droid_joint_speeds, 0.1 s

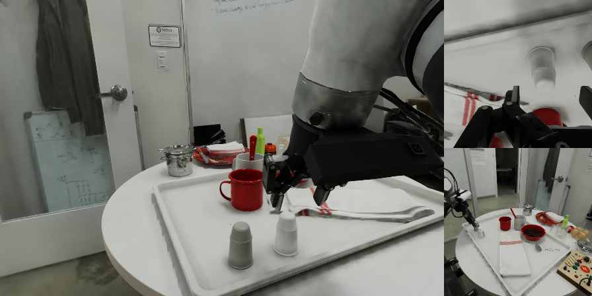R joints -72 -21 111 -159 -6 178 68, 390 211 115, 36 -13 -92, 33 94 0, 66. Camera 117 497 310, 85 -46 -26, -48 -87 -3

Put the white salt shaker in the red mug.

[-0.02, 0.01, 0.01, 0.00, -0.01, 0.00, -0.02, 0.21]
